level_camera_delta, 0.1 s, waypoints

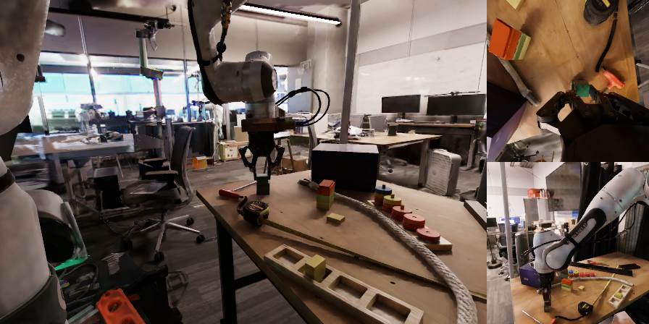R 51 198 708, 0 100 0, -100 0 -2, 33. Camera 258, -1 21 98, 100 3 0

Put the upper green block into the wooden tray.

R500499502500499501467
